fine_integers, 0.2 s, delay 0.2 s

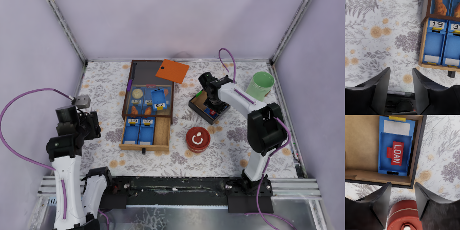R 351 -183 101, 36 -29 -89, -61 -79 2, 41. L 184 335 220, 71 6 -71, 9 -100 1, 39. Camera -174 -3 966, 49 3 -87, 1 -100 -2
35061,-18266,10143,27456,-9242,6620,4131,18385,33456,22045,-28752,-1440,-11944,3853

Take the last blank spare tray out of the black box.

40999,-21857,9435,25366,-9615,9462,4076,18392,33460,22056,-28752,-1435,-11948,3823
